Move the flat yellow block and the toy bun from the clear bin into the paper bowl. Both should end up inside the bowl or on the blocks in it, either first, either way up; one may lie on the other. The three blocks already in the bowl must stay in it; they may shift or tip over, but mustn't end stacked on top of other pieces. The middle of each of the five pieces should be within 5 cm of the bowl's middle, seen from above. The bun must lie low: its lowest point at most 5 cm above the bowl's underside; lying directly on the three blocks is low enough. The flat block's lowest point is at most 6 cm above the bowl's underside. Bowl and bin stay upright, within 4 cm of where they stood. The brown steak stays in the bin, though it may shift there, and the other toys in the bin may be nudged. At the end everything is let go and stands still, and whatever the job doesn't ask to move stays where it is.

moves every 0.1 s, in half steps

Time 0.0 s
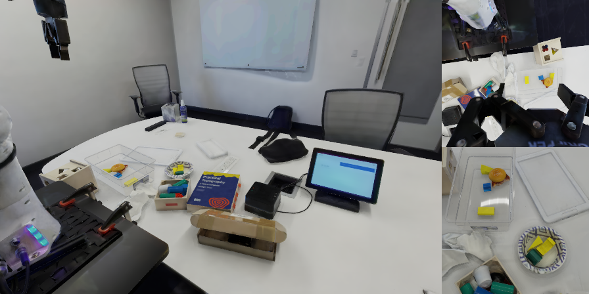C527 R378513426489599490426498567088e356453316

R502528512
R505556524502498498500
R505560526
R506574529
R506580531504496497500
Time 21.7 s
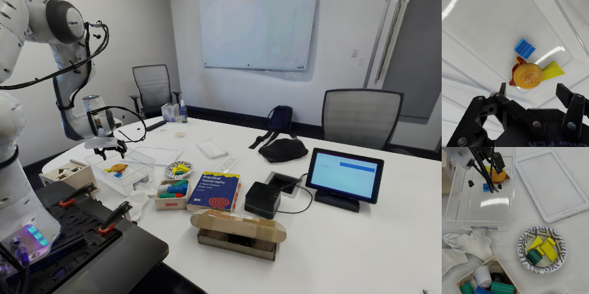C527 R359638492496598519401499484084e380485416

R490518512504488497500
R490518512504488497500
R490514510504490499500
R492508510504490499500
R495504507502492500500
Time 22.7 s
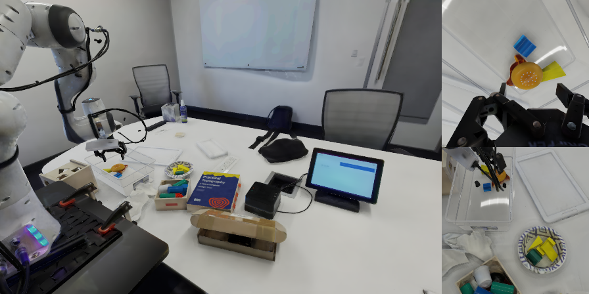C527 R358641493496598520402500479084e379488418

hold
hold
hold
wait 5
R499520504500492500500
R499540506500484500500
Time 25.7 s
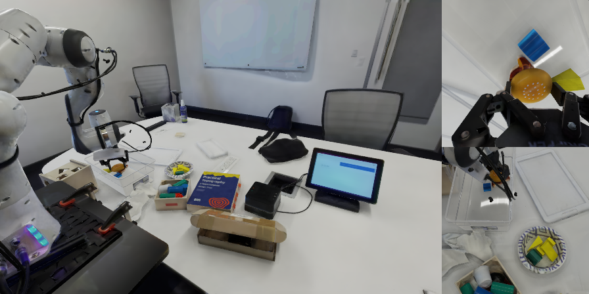C527 R357655497494598521404500471070e380501423

R502504491498500500460
R502504491
R502504491
R502504491
R502504491
R504482487
R505460483
R507420474
R510378469
R519344462
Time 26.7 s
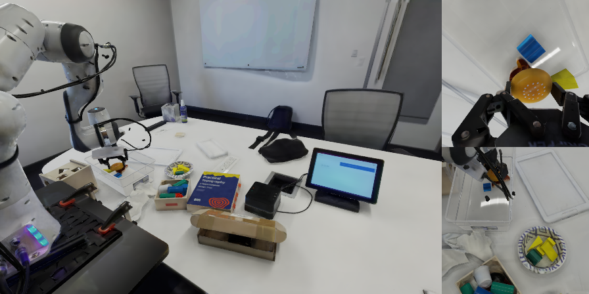C527 R358649495494598520404499472070e381496421

R518362468
R526358456
R540364441
R552362431
R546390442
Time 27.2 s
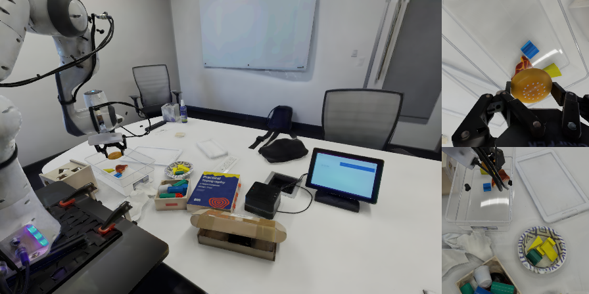C527 R362632489493598519404499472070e387481412

R531420457
R511446473
R495464487
R493470495
R496470501
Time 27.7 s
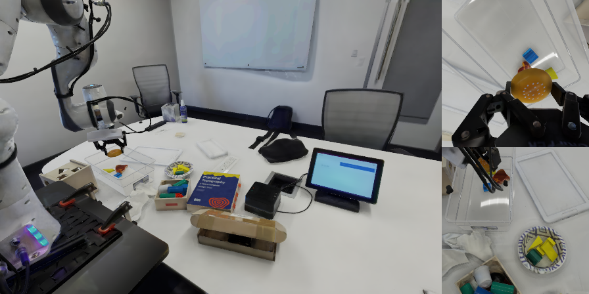C527 R366625484493598519404499471070e389474406

R502472502
R504476501
R504486499
R502496498
hold
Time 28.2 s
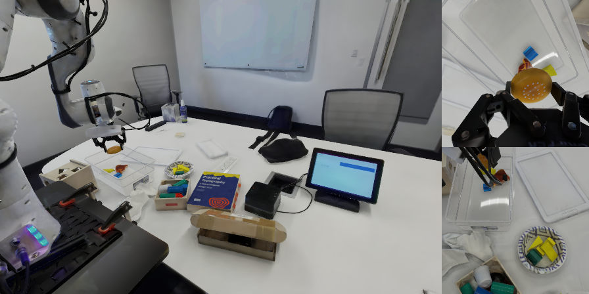C527 R367621484494598520404500471070e389471404

R498506500
R499504504
R499504504
R499504504
R499504504
R499504504
R499504504
R499504504
R499504504
R499504504
R499504504
R499504504
R499502506
R499502506
R499500504
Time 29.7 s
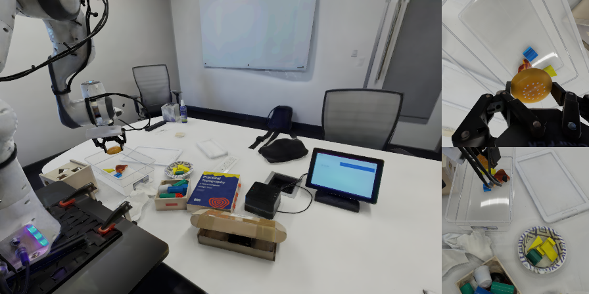C527 R366621484494598520404500471070e389471404

hold
hold
hold
R529500501
R559500501
R559500501
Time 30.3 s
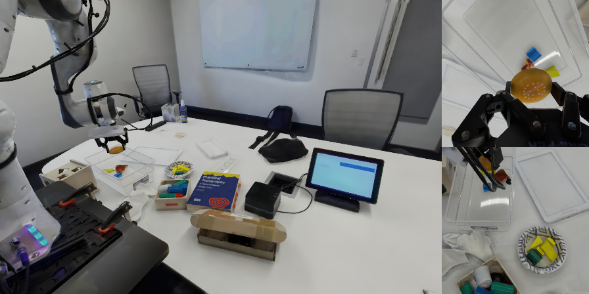C527 R371621485494598520404500471070e391472404

R571502501
R575502500
R583502498
R567502499
R571502499
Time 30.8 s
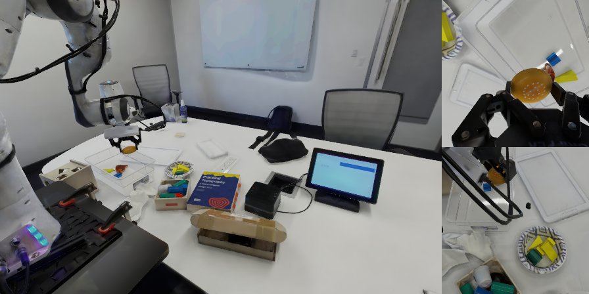C527 R386621485494598521404500471070e401473401

R573504498
R581502499
R567502497
R571504499
R573504498
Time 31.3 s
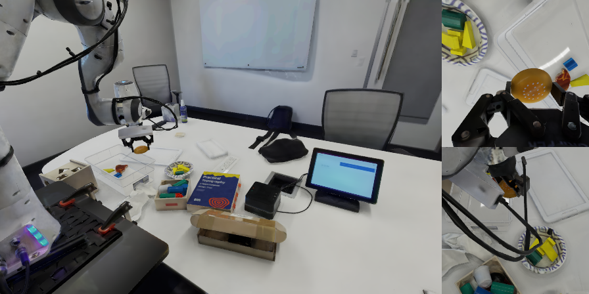C527 R400622485494598521404500471070e409474398

R583504498
R567504499
R571504499
R573504500
R582504501
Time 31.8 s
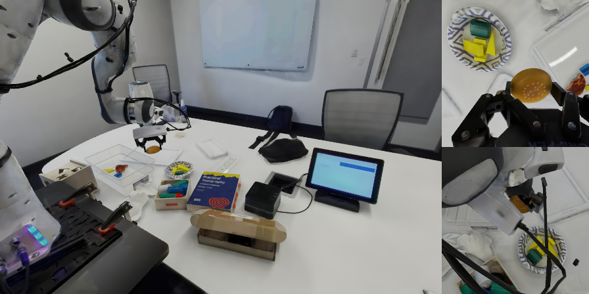C527 R414622485494598521404500471070e416476395

R567504499
R569508499
R571512501
R580516501
R565514502
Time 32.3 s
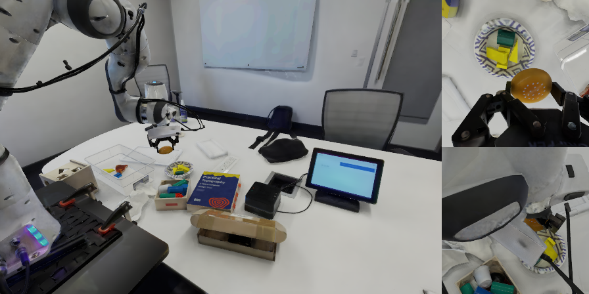C527 R429623485494598521404501471070e423480391

R560532503
R555550502
R558566503
R543554502
R529568501
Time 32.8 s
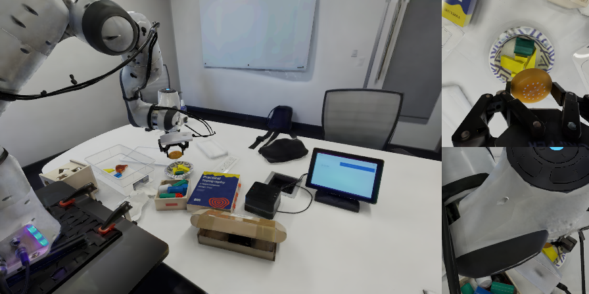C527 R440630485493598521404500471070e430487391

R515580501
R507578503
R505572505
R505564507
R507554507501498494490
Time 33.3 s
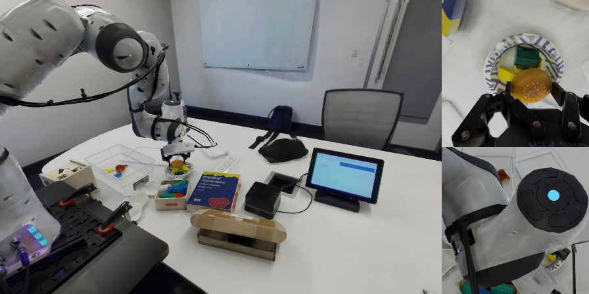C527 R441644484491598520404497472070e433497395

R509548506501498494490
R509534506501498494490
R509520506499498494490
R509510504499498494490
R509504502499498494490
